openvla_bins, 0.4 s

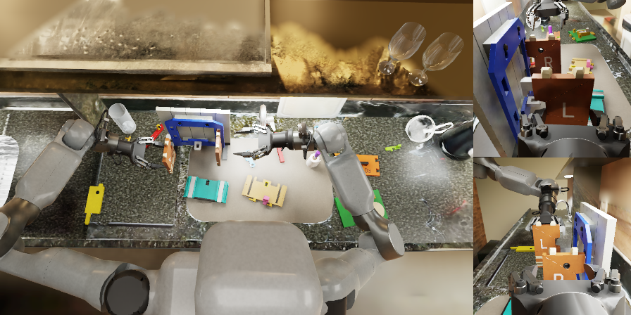R -2 -48 1078, -97 6 24, 3 -94 33, 76. L -245 0 1118, 84 22 49, -6 95 -31, 68. Camera 1217, 1 -33 -94

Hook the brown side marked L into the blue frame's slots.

128 128 128 128 128 128 217 136 124 127 124 132 123 157
